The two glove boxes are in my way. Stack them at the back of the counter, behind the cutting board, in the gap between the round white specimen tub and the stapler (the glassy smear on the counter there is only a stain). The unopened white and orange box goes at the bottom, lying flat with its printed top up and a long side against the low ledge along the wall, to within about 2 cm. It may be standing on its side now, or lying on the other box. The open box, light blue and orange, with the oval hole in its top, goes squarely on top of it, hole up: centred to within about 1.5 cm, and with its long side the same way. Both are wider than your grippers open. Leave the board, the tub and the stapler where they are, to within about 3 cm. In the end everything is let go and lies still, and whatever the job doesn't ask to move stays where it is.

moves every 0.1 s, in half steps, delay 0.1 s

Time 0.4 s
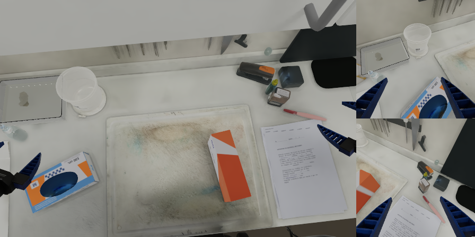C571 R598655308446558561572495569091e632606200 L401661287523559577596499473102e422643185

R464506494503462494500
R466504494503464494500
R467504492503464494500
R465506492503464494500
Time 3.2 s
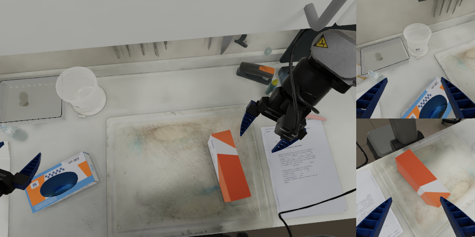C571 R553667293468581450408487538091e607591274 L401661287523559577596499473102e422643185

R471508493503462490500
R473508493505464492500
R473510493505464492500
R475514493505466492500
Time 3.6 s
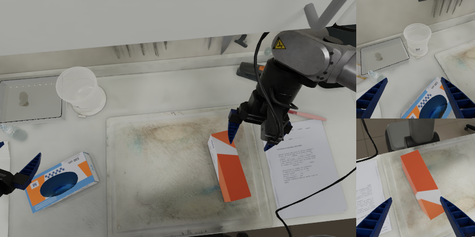C571 R547669291487583446401492512091e595588281 L401661287523559577596499473102e422643185

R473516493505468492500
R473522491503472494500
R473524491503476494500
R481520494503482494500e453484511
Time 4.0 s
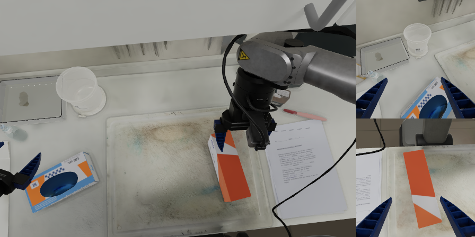C571 R542674290501585447400496492091e585587284 L401661287523559577596499473102e422643185

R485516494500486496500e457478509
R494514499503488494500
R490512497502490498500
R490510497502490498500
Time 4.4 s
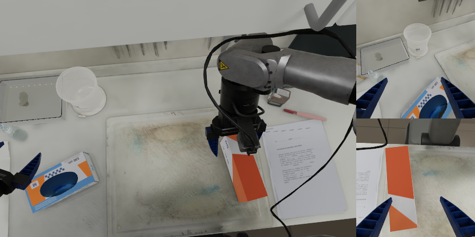C571 R539677289507585448401498483091e578585286 L401661287523559577596499473102e422643185

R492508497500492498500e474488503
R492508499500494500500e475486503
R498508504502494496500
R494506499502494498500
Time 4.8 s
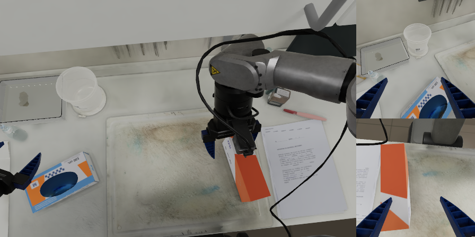C571 R537678288510585449402499479091e574584286 L401661287523559577596499473102e422643185

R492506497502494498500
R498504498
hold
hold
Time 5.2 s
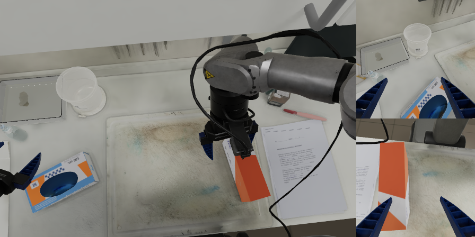C571 R537679288512586450403500476091e573584286 L401661287523559577596499473102e422643185

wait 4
R530502501500498500500
R558504500
R546504501
R535510494498498500500
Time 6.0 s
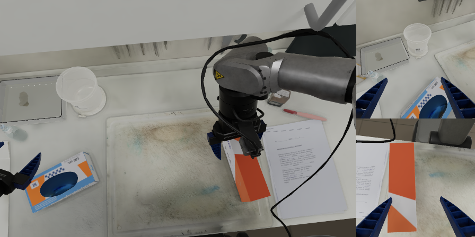C571 R544679288513586451403501475091e578584286 L401661287523559577596499473102e422643185

R541516490
R540530482
R525542475
R516548467
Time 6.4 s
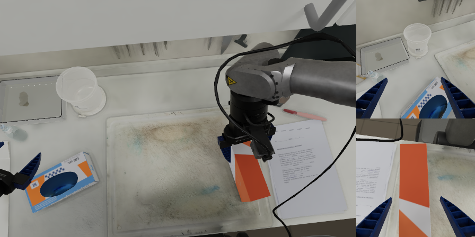C571 R550685285513586451403500474091e582585285 L401661287523559577596499473102e422643185

R513548469
R508530479
R503510490498498500460e510518497
R500502496500498500460e508514497
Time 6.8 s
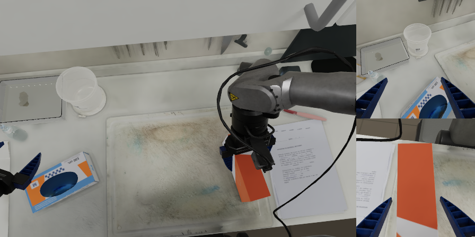C571 R552691282515586451404501473077e584588285 L401661287523559577596499473102e422643185

R496500496500502502460
R498500498500502502460
R498500500498500502460
R498500500498500500460
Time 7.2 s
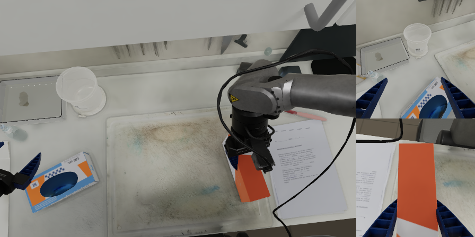C571 R552691281514586450404500473058e584589284 L401661287523559577596499473102e422643185

hold
R498494500
R500488500
R498474504
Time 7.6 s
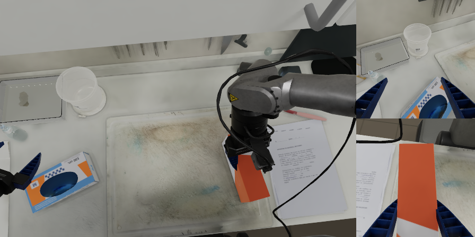C571 R552691281514585450404500473058e584589285 L401661287523559577596499473102e422643185

R497462508
R488456515
R486454521
R488470517
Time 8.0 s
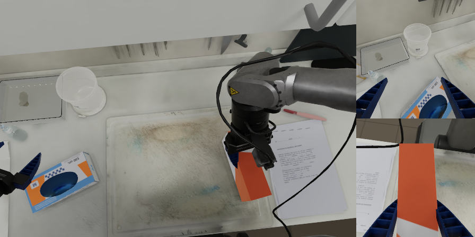C571 R550683283514585450404500474058e584586285 L401661287523559577596499473102e422643185

R495488508
hold
hold
R486500515505512509490
R473500529510526515490
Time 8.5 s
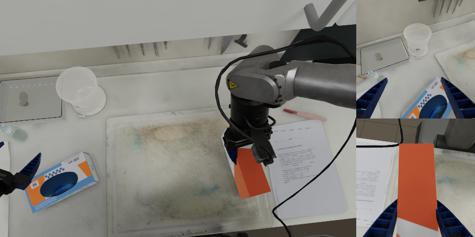C571 R548682285510587451403498476057e585584284 L401661287523559577596499473102e422643185

R470502537512532517490
R470502537512530517490
R470502537512530519490
R470500535510530519490
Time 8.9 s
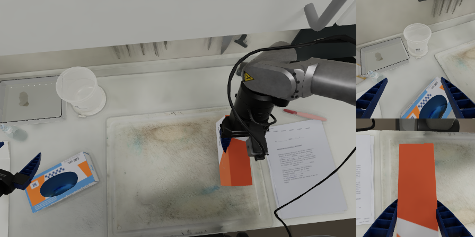C571 R541682293488591460401486498057e592584282 L401661287523559577596499473102e422643185

R472502535510532517490
R470502537512532517490
R470502535512530517490
R470502535512530517490
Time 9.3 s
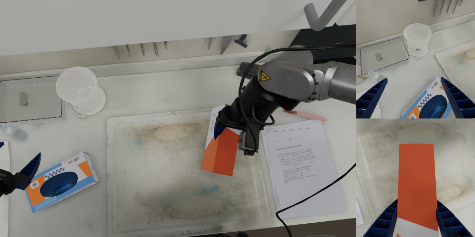C571 R534683301468591473406473519057e598584280 L401661287523559577596499473102e422643185

R472502535512530519490
R472502535510530519490
R472502537510530517490
R470502539512530517490
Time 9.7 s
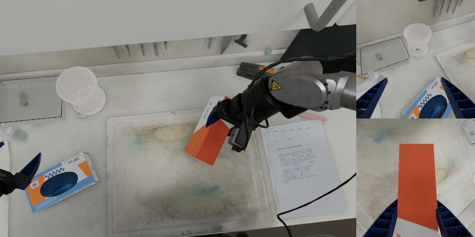C571 R527683309452587490417458536057e604586277 L401661287523559577596499473102e422643185

R470504539512530517490e517518488
R472508537512528517490e513520491
R466506539512528517490
R467508541512530517490
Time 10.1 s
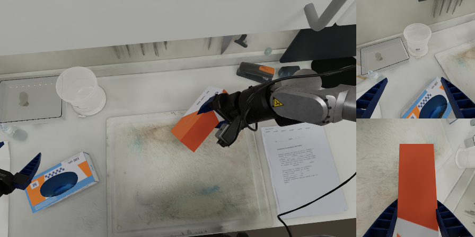C571 R521684318441580511433444549057e604587276 L401661287523559577596499473102e422643185

R464508538512528517490
R461508540512526517490
R459510522509514513490e507572487
R485508529510514503490e558626448
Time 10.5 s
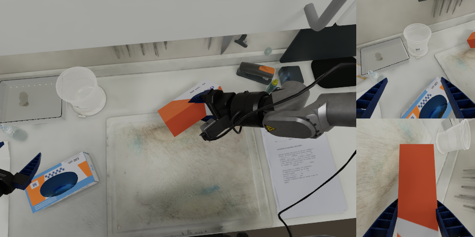C571 R513685325434571526450433555057e598586280 L401661287523559577596499473102e422643185

R475508542511528511490e577688420
R462510554514538518490e569734399
R457518564516546522490e553770379
R460524568514550522490e529792360
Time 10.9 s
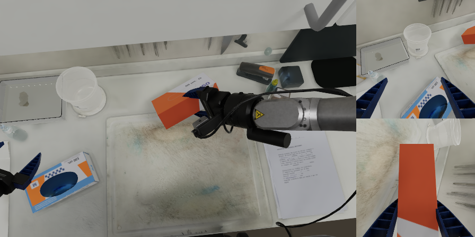C571 R506684331432562539462425554057e597595278 L401661287523559577596499473102e422643185

R466530573512556523490e495800343
R476538574508556523490e461784335
R492546576506556523490e431756334
R521548563498548518490e435696354
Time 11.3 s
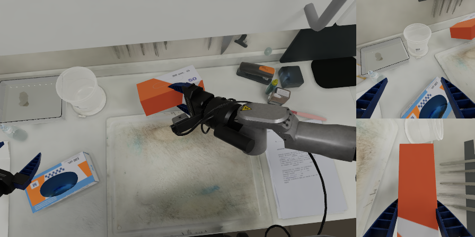C571 R494684339433549555479415549057e595621268 L401661287523559577596499473102e422643185

R542560557495540513490e436636384
R543562545493528507490e445578428
R517540526495514506490
R494510519504504504490
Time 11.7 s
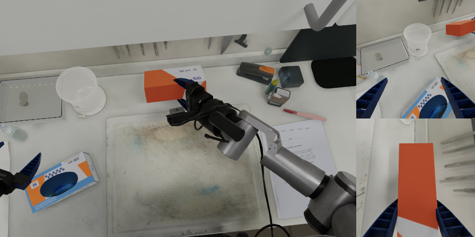C571 R499693347441547566493416554058e585641253 L401661287523559577596499473102e422643185

R495506512
R497504510
R495504510e481510492
R493504509e479510490
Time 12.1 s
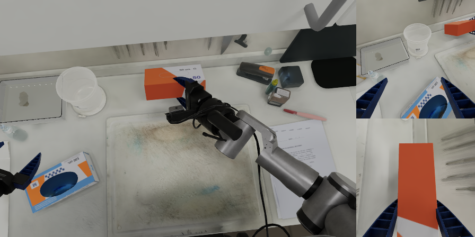C571 R499695349441546567492415552058e582642253 L401661287523559577596499473102e422643185

R497504508502502504490
R501506508
R497506508
R495506508
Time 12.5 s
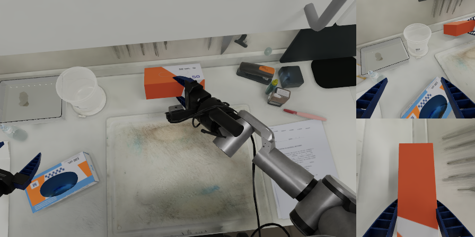C571 R499696351441545568495415552058e580643252 L401661287523559577596499473102e422643185

R496504504
R498504500
R498504498
R498504498
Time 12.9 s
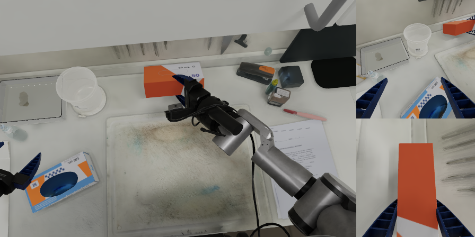C571 R498696352441544568495414551059e579643253 L401661287523559577596499473102e422643185

R498504498
R498504498
R498504498
hold
R500504498500500500540
R500504498500500500540
R501504494500500500538
R501502492502500500517
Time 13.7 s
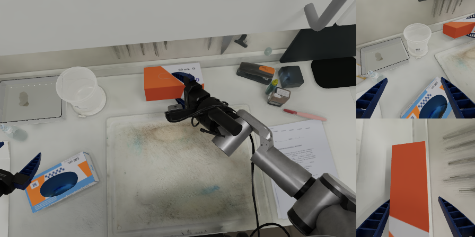C571 R498698351441545567494415552098e579643252 L401661287523559577596499473102e422643185

R502500480
R503496470e526504485
R506496460e532504481
R507498452
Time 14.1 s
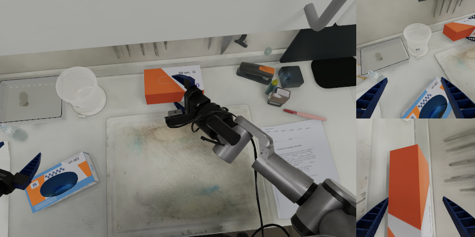C571 R498698345441544568495414551101e581645249 L401661287523559577596499473102e422643185

R506500466
R506498485
R506494503
R505492509
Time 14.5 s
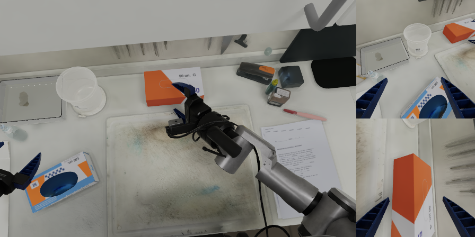C571 R498697340441544567495414551101e584645246 L401661287523559577596499473102e422643185

R503490525
R500490536
R501492528e499484530
R501494524e499486526
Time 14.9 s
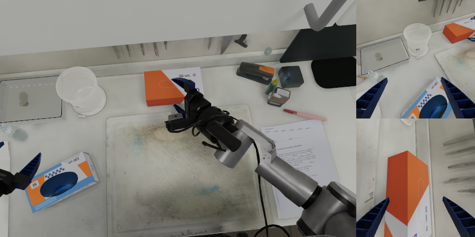C571 R498696345441544568496414552101e583644249 L401661287523559577596499473102e422643185

R501498524
R501496526
R500496518
R500496514
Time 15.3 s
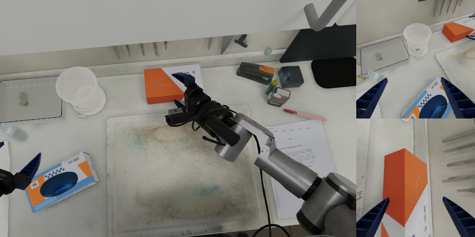C571 R498696349441544568495414551101e582642253 L401661287523559577596499473102e422643185

R498496514
R498496514
R499496512
R499496512
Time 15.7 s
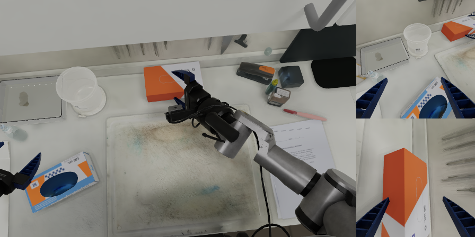C571 R498696351441544568495414551101e581641255 L401661287523559577596499473102e422643185

R498496514
R499496512
R499496506
R502496504
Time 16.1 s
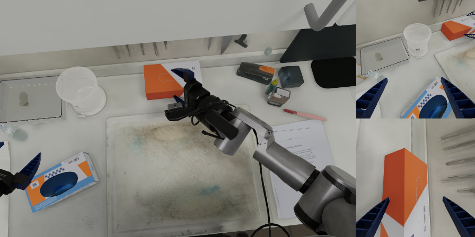C571 R498696352441544568495414551101e581640256 L401661287523559577596499473102e422643185

R502496504
R502496504
R500496504
R500496504
R502496502
R500498502
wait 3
R507494491 L503506492498504504460
R512490481 L506514485495510508460
R515490475 L508518481495512510460e480470466
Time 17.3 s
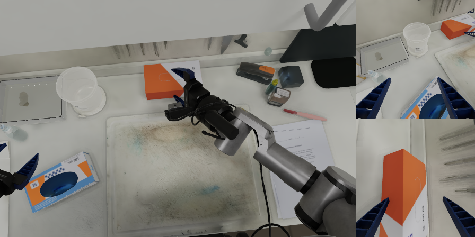C571 R498694351441543568495414550102e582640255 L401662286524561576595501469070e421641184

R515496471 L508518479495512510477e474462459
R512498479 L506518479493510507489
R516498484 L506514485495508508500
R520494484498498500500 L506516483495510510500e480470476
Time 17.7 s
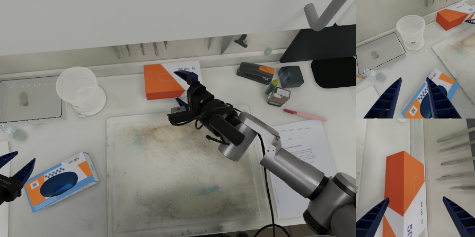C571 R501692348441543568495414550102e588640253 L402665282525565572593506463047e418636178

R524492482e538486498 L508518479493512509500e477462469
R524492480498496498500 L509522475493514511500
R514498483 L506514485495510508500
R516498486 L505510488496506504500e487478487
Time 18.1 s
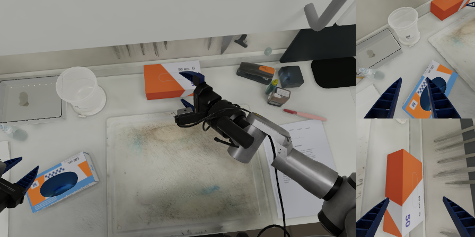C571 R505689346440543567494414550102e594638252 L404668278526569568589510455047e415632174

R518494484498498500500 L505510488497506506500e486474484
R526494485 L506512485495508506500
R526492485498496500500 L505512487495508506500
R524492484 L503510488497508506500
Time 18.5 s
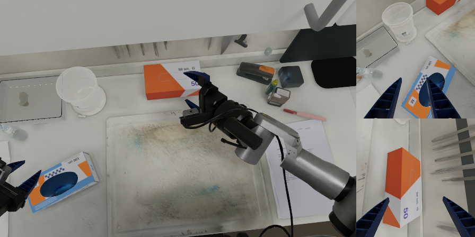C571 R509685344438543566494414550102e599635252 L405670276527571565586513450047e414628172

R524492486498496498500 L505512487495508506500
R522492484 L505512487495508506500e491480491
R517496488 L505508490497506506500e491480489
R515496488498498500500 L503508490498504504500
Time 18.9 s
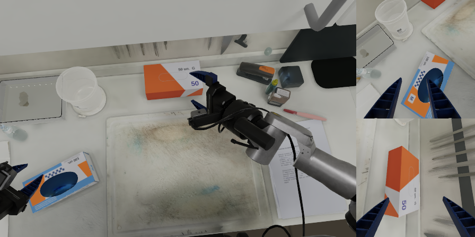C571 R513682342437543565492414550102e605632252 L405672274527574562583515446047e413627171

R522494486 L505508490498506504500
R526492487498496500500 L505510488497506506500
R524492484 L505512487495508506500
R526492487498496498500 L505512487495508506500
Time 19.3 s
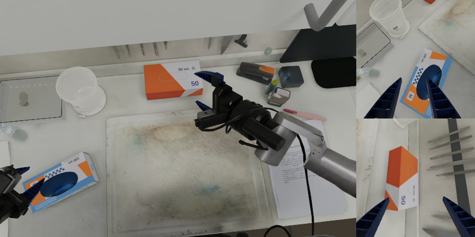C571 R517679340436543564491414550102e610628251 L406674272527576559580517442047e412625170

R522492484 L503510488497506506500
R526492487 L505510488497508506500
R520494486498498500500 L505508490497506506500e493484493
R521494488498496500500 L503508488495506506500e491482493
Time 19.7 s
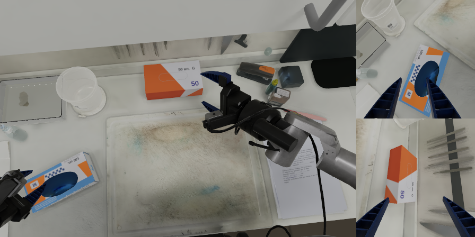C571 R521676338435543562491414550102e614623251 L407676270527578557576519438047e412624169

R524492486 L503510486495506506500
R524490486 L505512488497508506500
R524490486498498498500 L505512488497508506500
R526492487498496500500 L505510488495506506500
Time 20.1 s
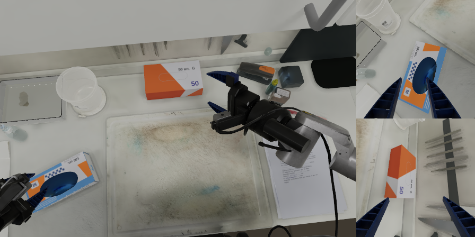C571 R526673337434544561489414550102e619618250 L408678268526580554572520434047e411622169

R524492486 L505510487495506506500
R524492486498498498500 L505510487498508504500
R519494488 L505508488498506504500
R521494488498498500500 L503508490496504504500
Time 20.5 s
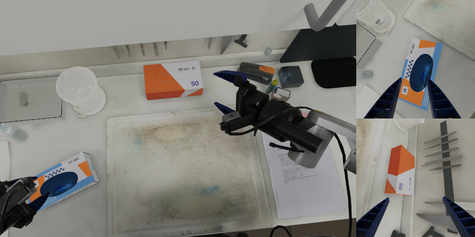C571 R530670335433544560488414549102e623613249 L408680265525582551569522431047e411621168

R524492484498496500500 L505510490498506504500
R528494485 L505510490497506506500
R526494487 L505510490498506504500e494488497
R524492486498498500500 L505508492498506504500
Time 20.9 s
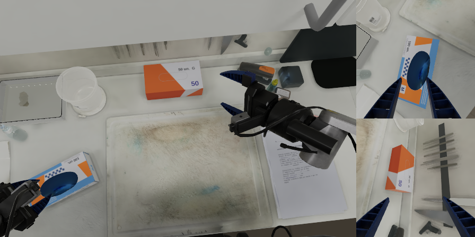C571 R534666333431543558487414549102e626607247 L409681264525584548565523427047e411620167

R526490487 L503510490496504504500
R526492487498496498500 L505510490498506504500
R521494488 L503508492498506504500
R523494490 L505510492498504504500
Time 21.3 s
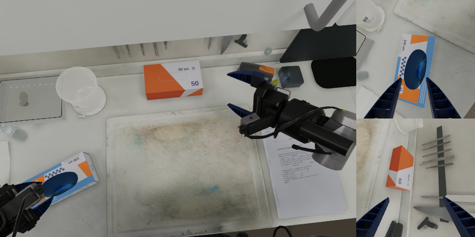C571 R538663331430543557486414548102e629601246 L410683262524586546562523425047e410619167

R522492486498498500500 L505510492497506506500
R523494488 L505512492497506506500
R523496488 L505510492498506504500
R521496488496498500500 L507510493498506504500
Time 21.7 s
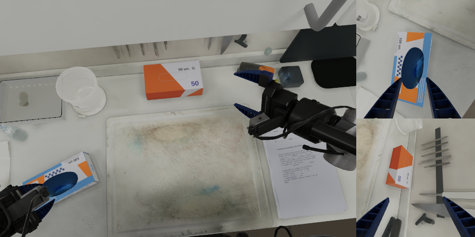C571 R542660330429543556485414548102e631596245 L410685261523587543558524422047e410619167

R519496490 L505508494
R519498494 L505508494498504502500
R515498492 L503508494498504504500
R513500491498498500500 L502506496
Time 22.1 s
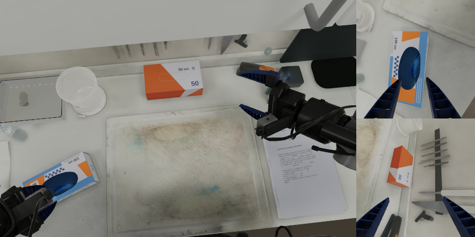C571 R545658328429544555485414549102e632592244 L411687260522588541555524420047e410619167

R511500493 L502504496500502502500
R510504497 L502506496500504502500
R506506497 L504508496498504502500
R504508496 L504510496498504502500
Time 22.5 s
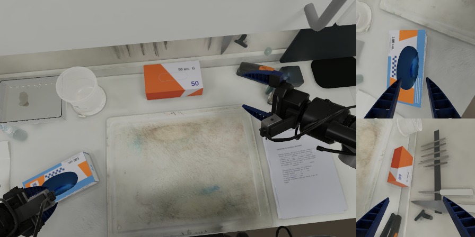C571 R546657328428543554484414548102e632590243 L412688259522589540553524419047e410619167

R504508496 L504508496498504504500
R504508496 L502508496
R504508496 L504508496500504502500
R502506498 L504508496500504504500
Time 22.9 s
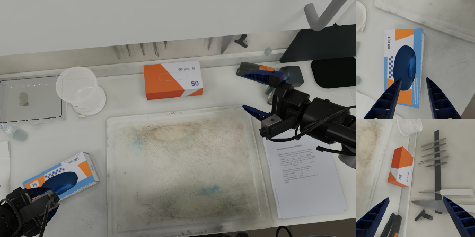C571 R546658328428544554484414549102e632590243 L412690258521590539550524417047e410619167

R502504500 L503508494498504504500
L504508496
L502508496498504502500
L502508496498504504500
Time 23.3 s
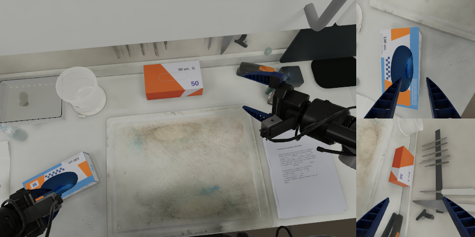C571 R547658327428544554484414549102e632590243 L413691257520591537548524416047e410619167

L502508496
L504504498
hold
hold
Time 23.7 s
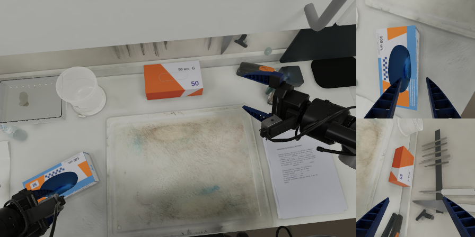C571 R546658328428544554484414549102e632590243 L413692257519591536547524415047e410619167

hold
L504502502500500500485
L506504505498500498485
L505504507498500498492
L503504506
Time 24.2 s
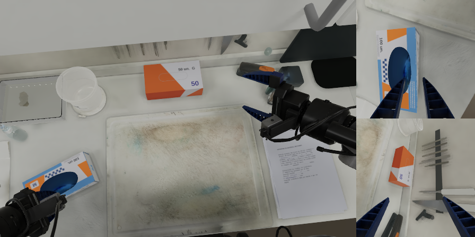C571 R546658328428544554484414549102e632590243 L414693258520591536547523415033e410620168

L504506504496500500500
L504506504
L502504504498500500500
L500506502
